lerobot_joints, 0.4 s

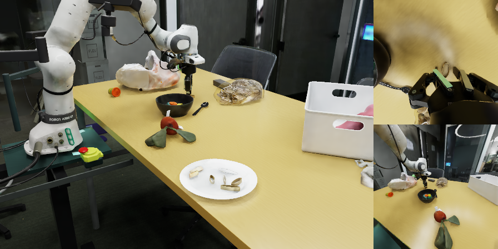R joints 5 30 1 -105 -2 135 44, 642 73 18, 0 0 -100, 60 80 0, 49. Camera -214 -1319 540, 48 79 -39, 85 -52 -1
{"j1.pos": 5.1, "j2.pos": 29.8, "j3.pos": 1.3, "j4.pos": -105.1, "j5.pos": -1.8, "j6.pos": 135.1, "j7.pos": 44.0, "grip.pos": 59}

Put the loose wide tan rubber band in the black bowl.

{"j1.pos": 5.8, "j2.pos": 30.6, "j3.pos": 0.8, "j4.pos": -104.1, "j5.pos": -2.3, "j6.pos": 135.0, "j7.pos": 44.6, "grip.pos": 59}
